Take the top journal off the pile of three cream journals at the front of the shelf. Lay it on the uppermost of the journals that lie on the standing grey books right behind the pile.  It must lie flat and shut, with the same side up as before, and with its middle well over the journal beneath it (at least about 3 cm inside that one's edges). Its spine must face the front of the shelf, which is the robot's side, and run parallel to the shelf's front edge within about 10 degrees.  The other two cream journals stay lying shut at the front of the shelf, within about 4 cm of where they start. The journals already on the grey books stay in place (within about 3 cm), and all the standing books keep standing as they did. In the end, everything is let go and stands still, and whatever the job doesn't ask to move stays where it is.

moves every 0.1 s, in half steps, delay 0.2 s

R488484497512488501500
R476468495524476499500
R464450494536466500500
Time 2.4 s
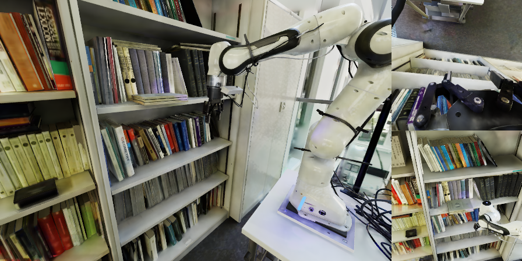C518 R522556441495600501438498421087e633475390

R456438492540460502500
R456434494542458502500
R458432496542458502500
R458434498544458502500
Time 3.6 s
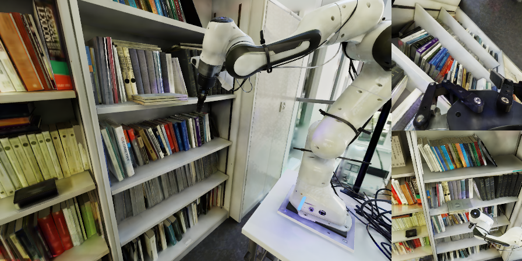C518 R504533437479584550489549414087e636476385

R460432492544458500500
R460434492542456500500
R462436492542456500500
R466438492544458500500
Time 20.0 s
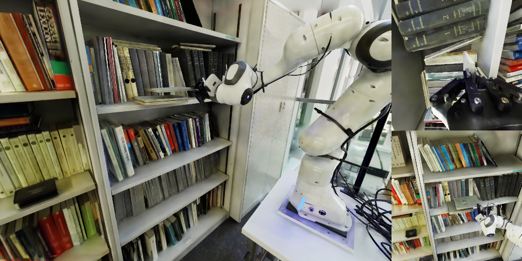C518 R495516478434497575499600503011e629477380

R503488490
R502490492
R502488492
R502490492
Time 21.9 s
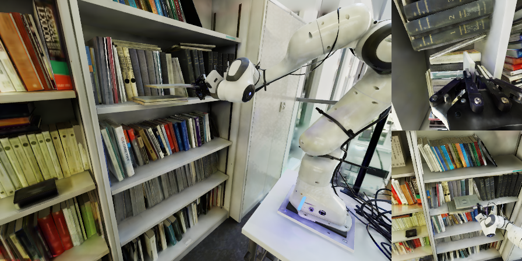C518 R495512476435497576498600502011e631477378

R461356440508494506490
R461350438510494507490
R459352438510496507490
R459358442510496505490
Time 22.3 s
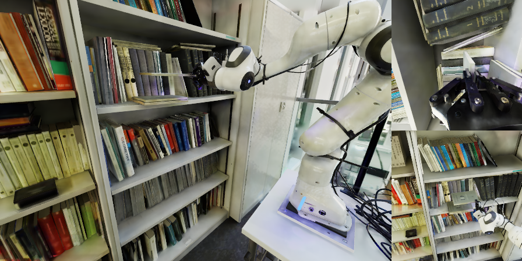C518 R490494469434493575495600505011e632478376

R457362446508496504490
R455362450508496504490
R448376469508496504490
R439392487508496504490
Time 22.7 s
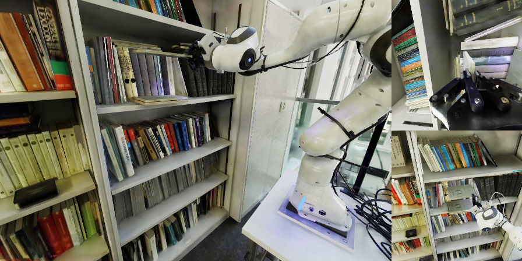C518 R485473460433488573491599509011e633478375

R425428522
R413458553
R408482575
R405492587
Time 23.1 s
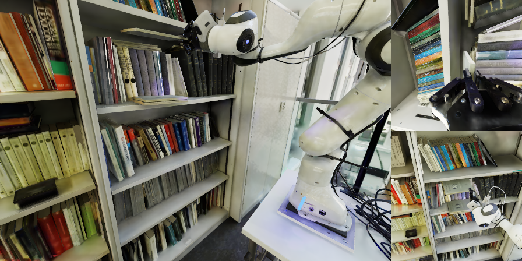C518 R480460457432484572489599512011e630478378

R405494587
R405490585502500502490
R420486570
R420484568502500502490
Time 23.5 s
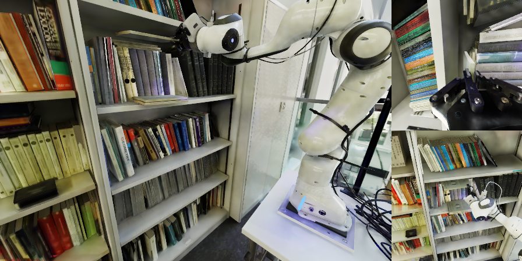C518 R468461469432486572491599510011e620475391

R422482568
R429480562
R433482559
R439484553502500502490
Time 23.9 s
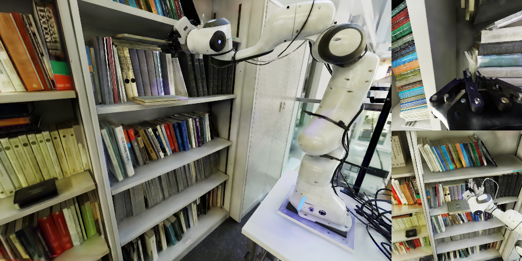C518 R459461478432488572492599509011e612476402

R450484543
R454484536
R460486528500500502490
R465486524
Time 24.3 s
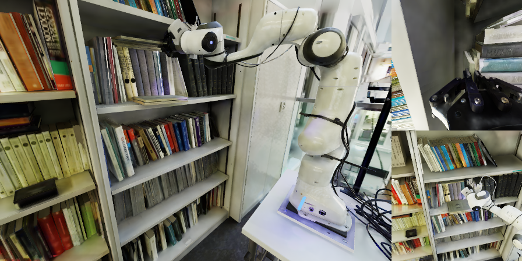C518 R454461484432489572493599509011e607478410

R473486517
R475490517498502500490
R477492517
R475494517496502500490
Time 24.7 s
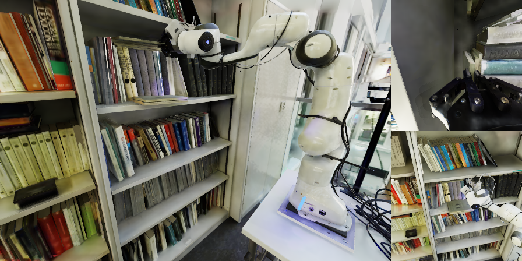C518 R450461487431489572494599508011e604479415

R475496519494502500490
R477498517
R481496513
R485496509
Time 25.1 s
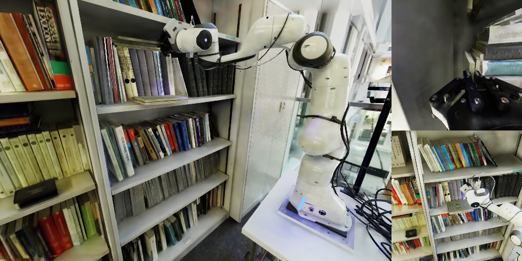C518 R449460489431492572495600506011e602480417

R488496507
R490496505
R490496505
R492496506
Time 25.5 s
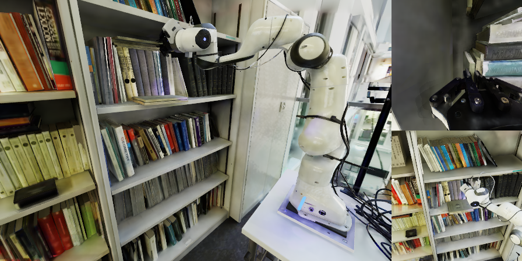C518 R448460489431492572495600506011e601481418

R494496504
R498496504
R500496500
hold
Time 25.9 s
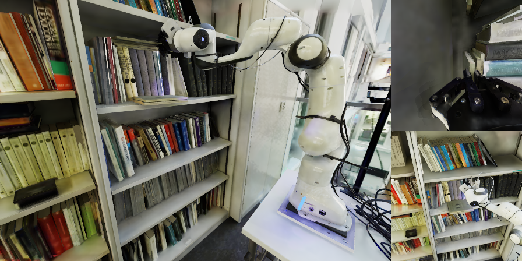C518 R447460490432492573495600506011e600481419

hold
hold
hold
hold
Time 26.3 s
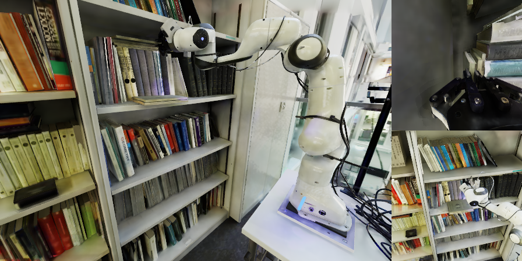C518 R446460490432492573494600506011e600482419

hold
R502500500500500498517
R502500500500500498517
R502500500500500500517
R502504500500500498509
R502510500
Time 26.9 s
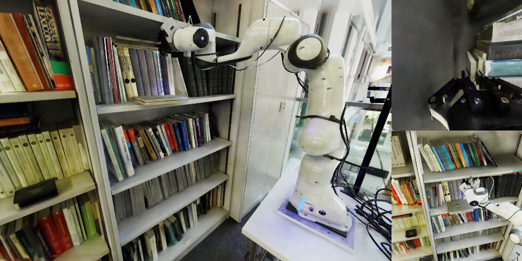C518 R447459490432492573494600506028e600482419

R500512500
R500512500
R500512500
R500512500
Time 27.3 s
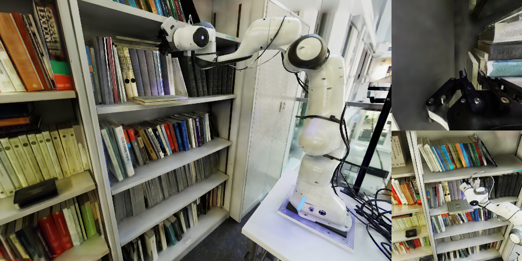C518 R447459490432492573494600506028e600481419

R502510500
R502506500
R517502485502500502500
R532500468
